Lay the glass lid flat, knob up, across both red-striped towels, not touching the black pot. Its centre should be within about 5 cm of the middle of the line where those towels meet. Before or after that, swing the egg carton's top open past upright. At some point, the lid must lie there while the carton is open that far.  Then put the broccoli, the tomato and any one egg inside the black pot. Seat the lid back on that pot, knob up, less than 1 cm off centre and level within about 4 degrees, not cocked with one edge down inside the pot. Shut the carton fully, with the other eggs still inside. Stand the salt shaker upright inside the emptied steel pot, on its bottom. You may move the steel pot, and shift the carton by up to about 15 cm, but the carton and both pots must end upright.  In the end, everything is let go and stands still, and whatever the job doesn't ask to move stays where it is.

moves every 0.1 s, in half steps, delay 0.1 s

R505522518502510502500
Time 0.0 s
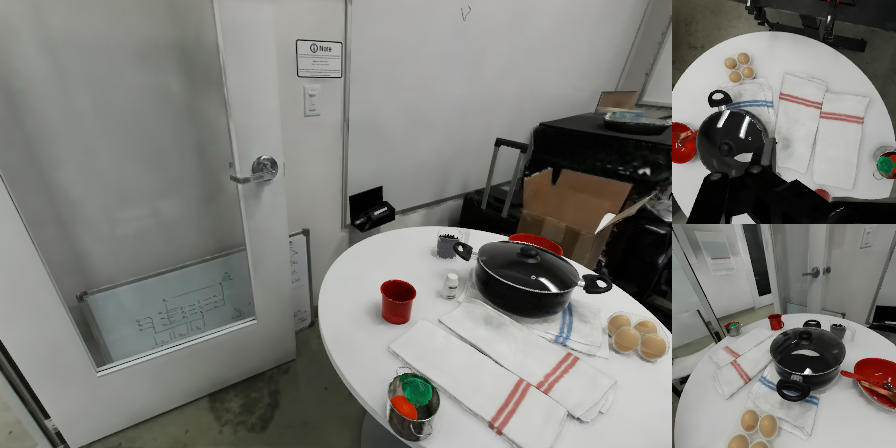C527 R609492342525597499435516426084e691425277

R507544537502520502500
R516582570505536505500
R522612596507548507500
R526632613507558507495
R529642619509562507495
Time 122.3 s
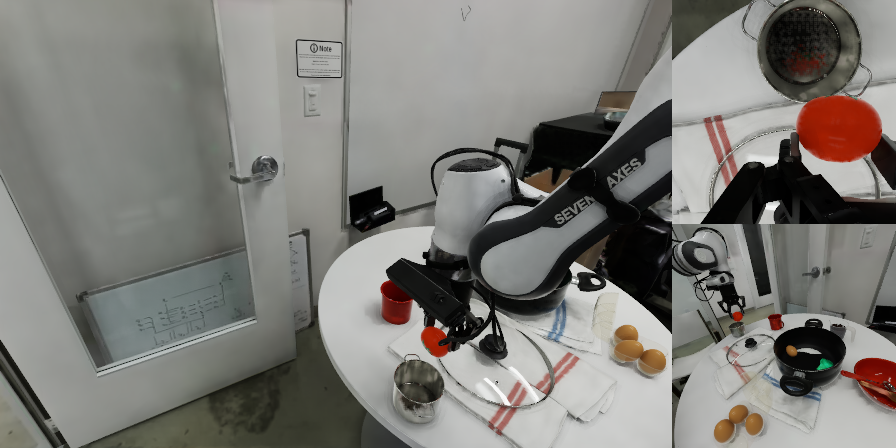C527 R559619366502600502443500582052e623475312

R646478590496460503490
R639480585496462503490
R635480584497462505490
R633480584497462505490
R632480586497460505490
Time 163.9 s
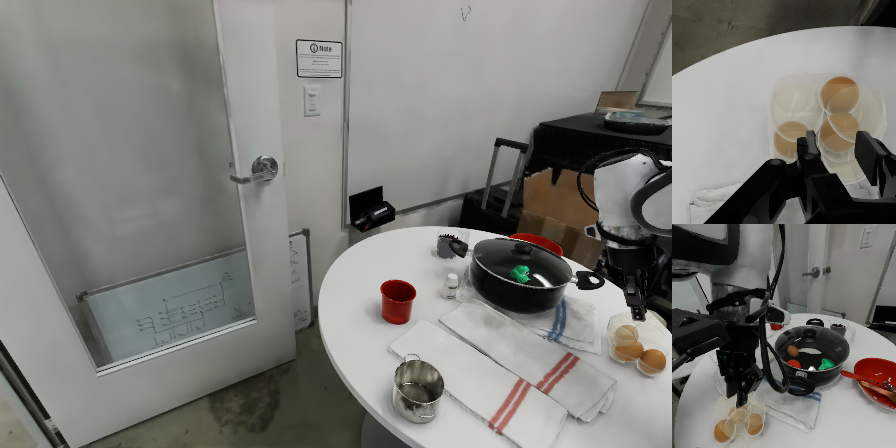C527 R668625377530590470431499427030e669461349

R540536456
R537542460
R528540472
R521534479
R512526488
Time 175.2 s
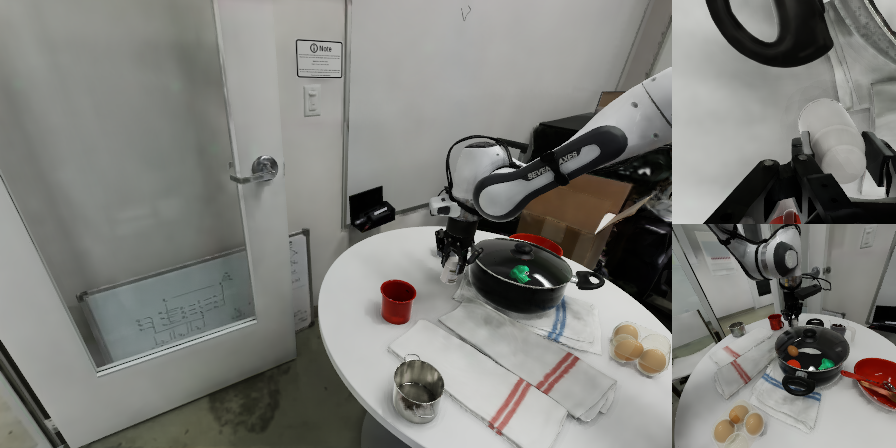C527 R579630430500600500560500420037e653507356

R503490490
R501488494
R500490498
R500494500
hold
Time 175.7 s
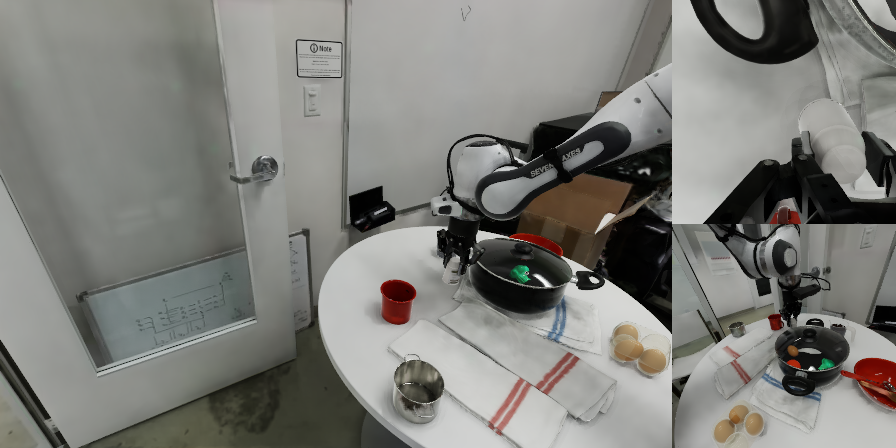C527 R580629428500600499559499419037e653505356

hold
R496504503
R496504503
R496502503
R496502503
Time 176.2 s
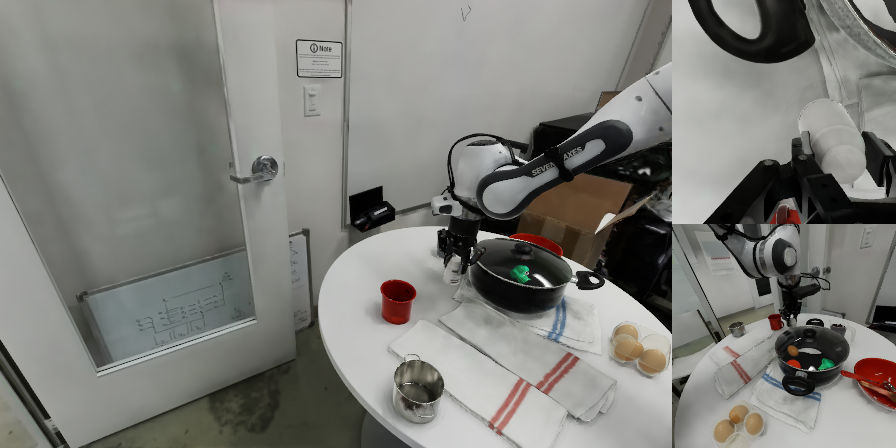C527 R580629428500600499559499419037e653505356

R498502502
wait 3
R486500476
R473496451
R454490408
R441480373
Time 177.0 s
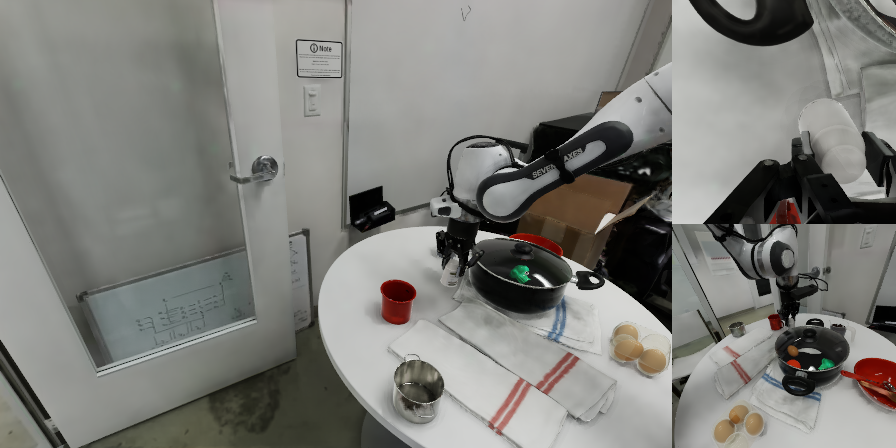C527 R576630423498600499558500419037e652502355

R434470350501498494490
R434462338503498493490
R438460337505498493490
R445460340505498493490
R450462346505498493490
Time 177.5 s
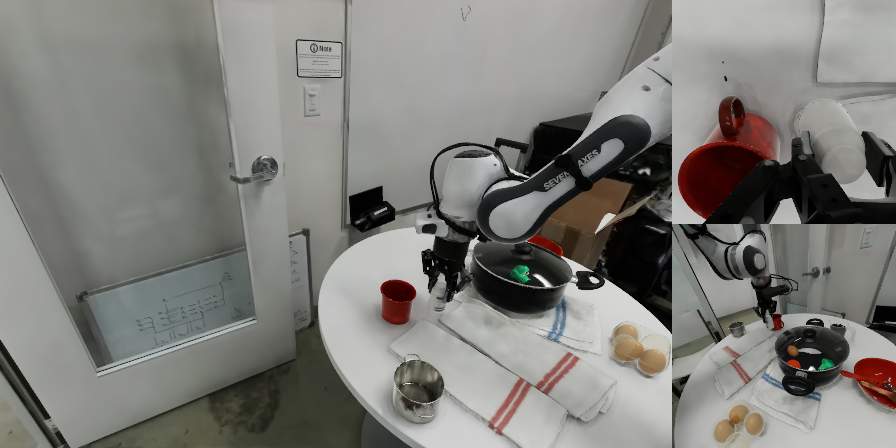C527 R558627392498600497558499418037e644493348

R450464350505498493490
R447466354507498495490
R443466355507498495490
R446468366508498497490
R448470378508498497490
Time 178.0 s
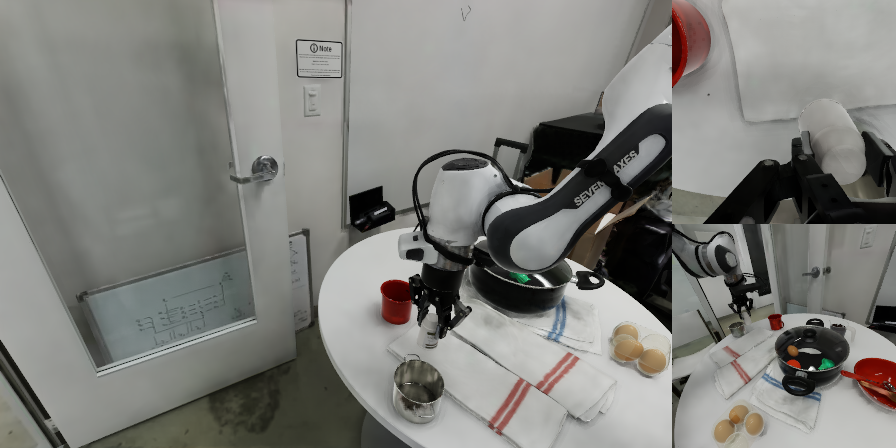C527 R545622361499600497558498419037e635485338

R461474411508498497490
R473478437508498497490
R488484473506498497490
R500488498506498497490
R508492513506498497490
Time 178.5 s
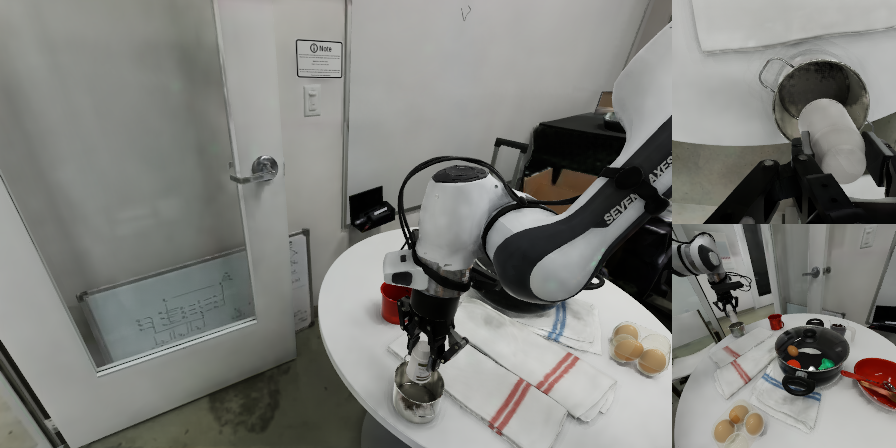C527 R538620346499600497558498419037e630482331

R508492515506498497490
R508492513506498497490
R508492511506498497490
R508492511506498497490
R507494507
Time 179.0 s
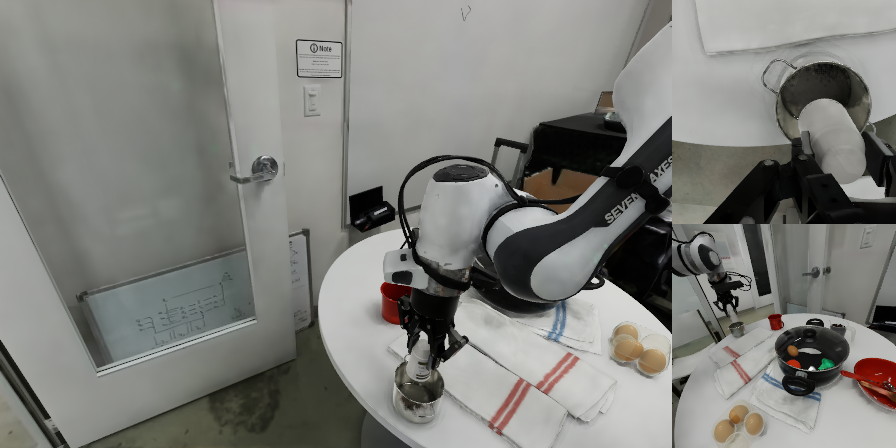C527 R538619347499600499559500419037e630482331

R505496503
R504498501
hold
hold
hold
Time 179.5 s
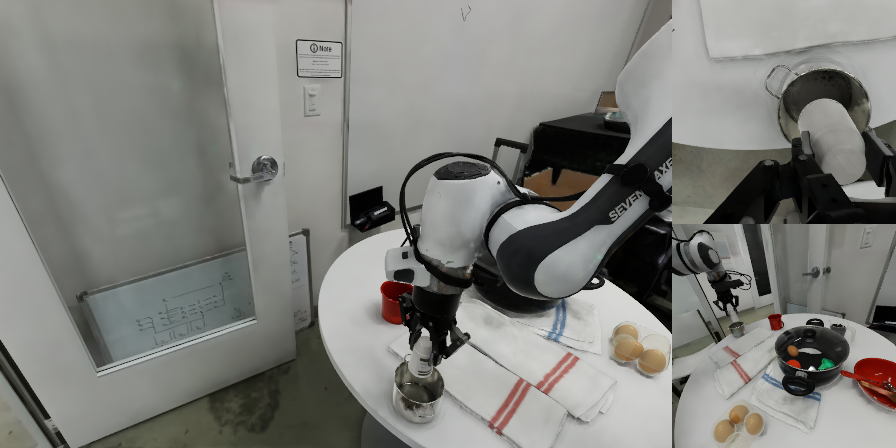C527 R539618348500600500559500419037e630481331

hold
hold
hold
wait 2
R498528500
R496558499
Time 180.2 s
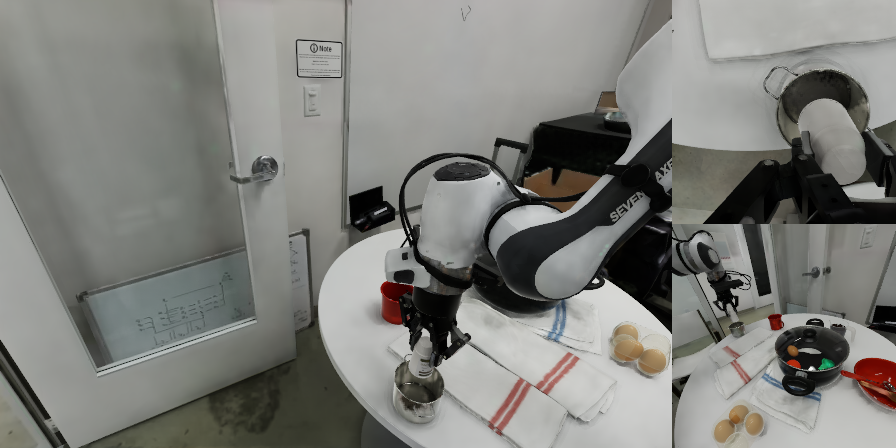C527 R540619348501600500559500419037e629483330

R496588499
R490612497
R482610499
R476600501499502506490
R472582504499502508490
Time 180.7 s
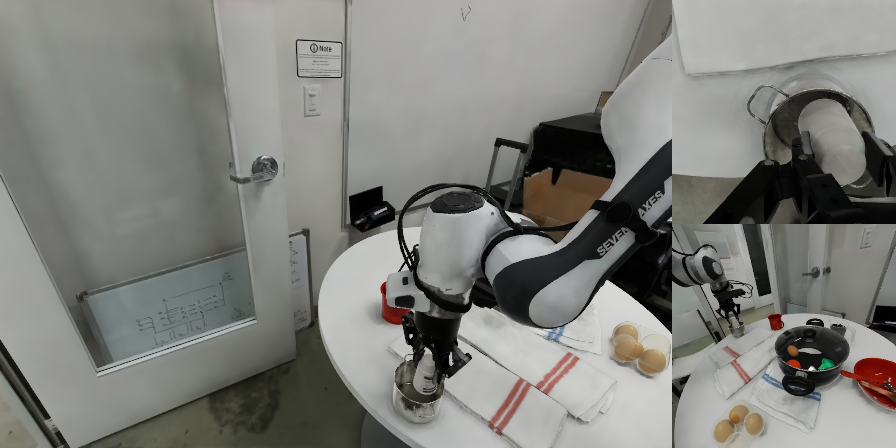C527 R542632347504600500559498419037e627489330

R473566506499502508490
R473546506499500508490
R474532504499500508490
R476524503499500508490
R480520503499500508490
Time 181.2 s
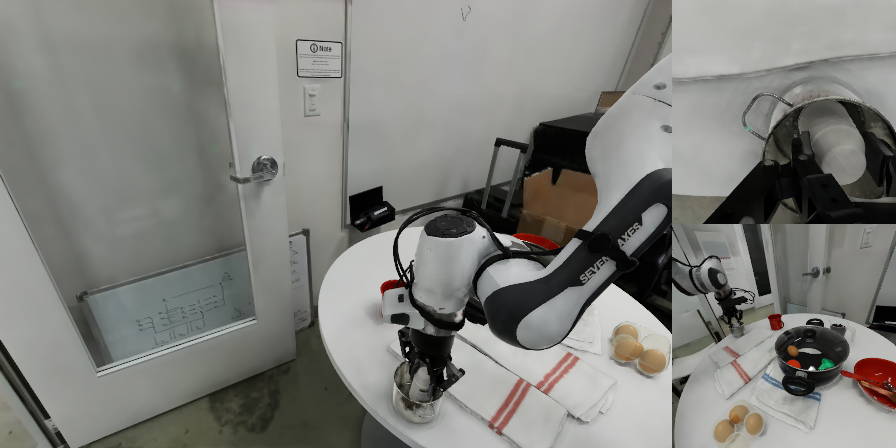C527 R541638347503600500558498419037e626496330

R482518501499500508514
R484520500499500506513
R488518500499500506513
R490514499499500504508
R494508501
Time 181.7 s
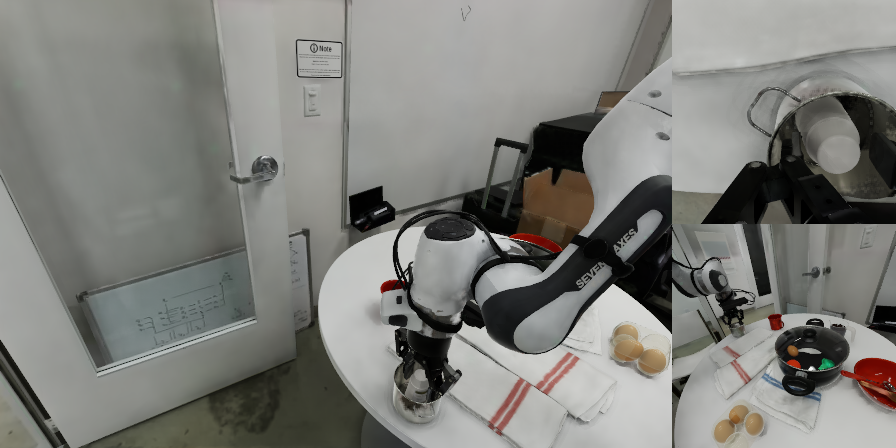C527 R539641347501600500558500419050e625498330

hold
hold
R500496498
R502496498
R502496498
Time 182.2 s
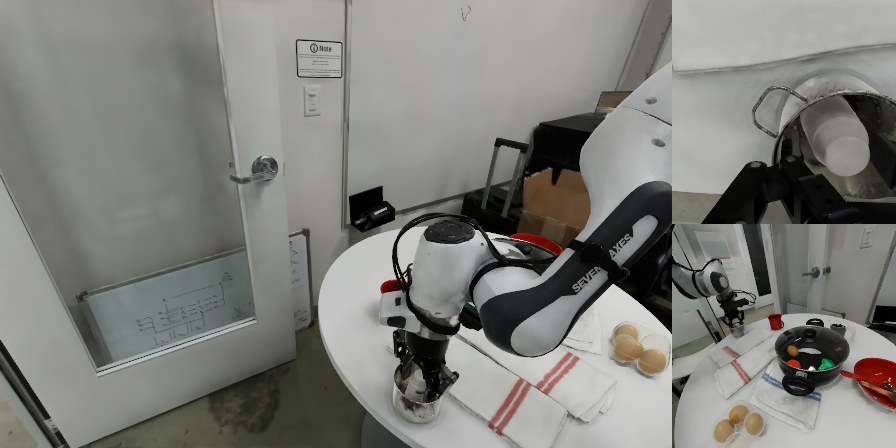C527 R539641348500600500558500419050e625499330

R501496496
R501496496
R502496498
R504498497
R504498499
R504498499
R504498499
R504498499
R504498499
R504498499
R504498499
R504498497
R504498497
R504498497
R504498499
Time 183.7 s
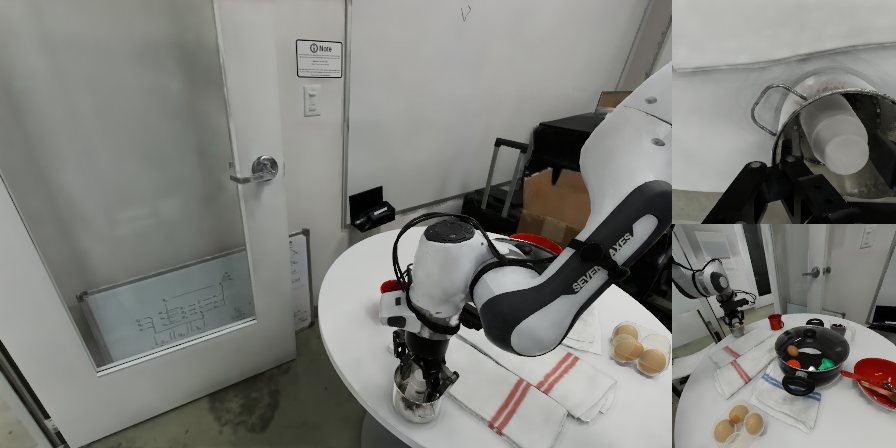C527 R539641347500600500558500419050e625499331

hold
hold
hold
hold
hold
hold
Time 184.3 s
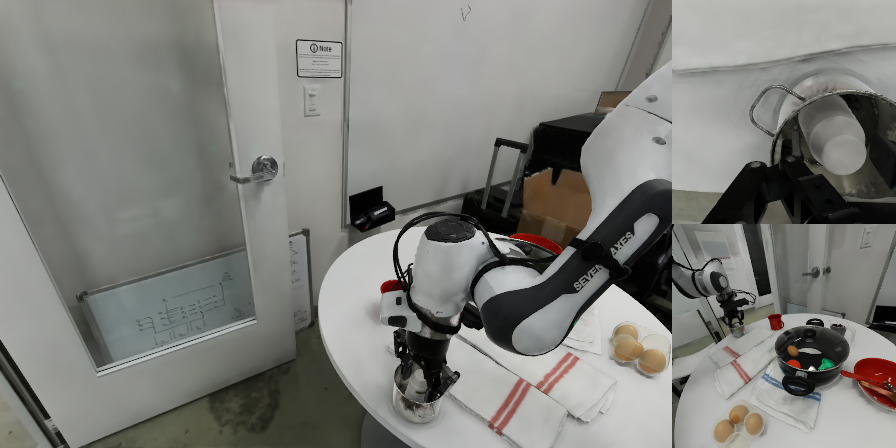C527 R539640347500600500559500419050e626498331

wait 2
R500488500
R502476500
R504464497
R506456497
R507452495
R507450495
R509438495
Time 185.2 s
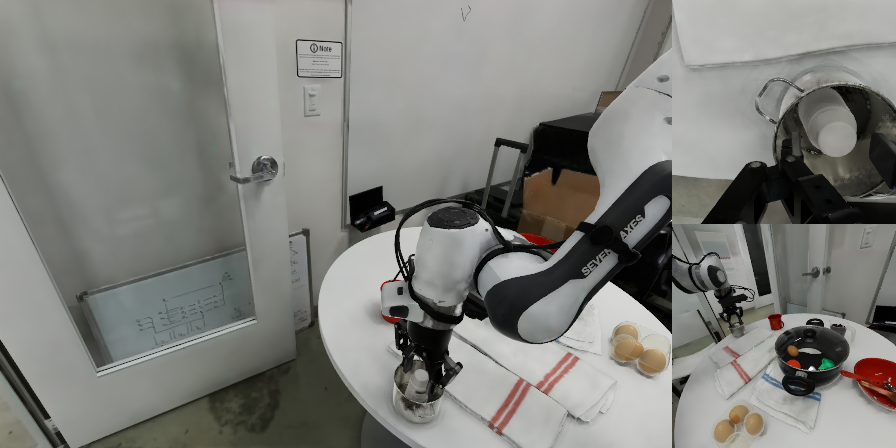C527 R539633348500600500559500419050e627491331

R511424494
R521406489500502498511
R530390486500502498511
R536388483500504498515
R538392482498504500507
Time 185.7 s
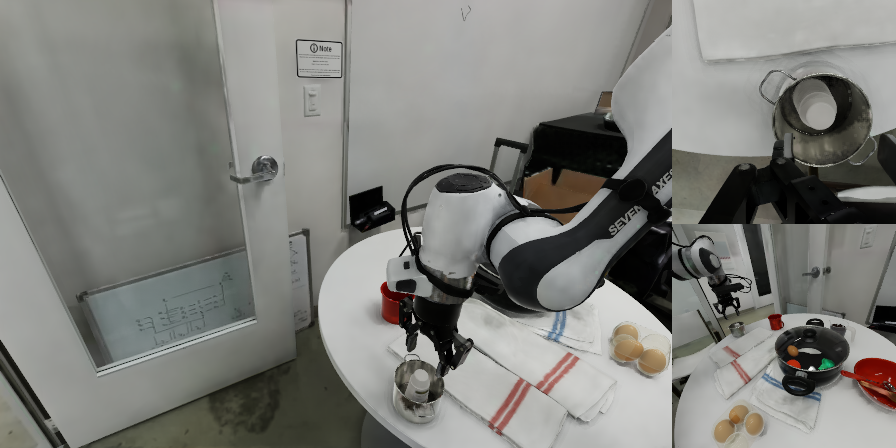C527 R541616347500600501561501420064e632479331

R534414483498506500508
R530434484498506500500
R520462487498506498500
R510480488498506500500
R501492490496506501500
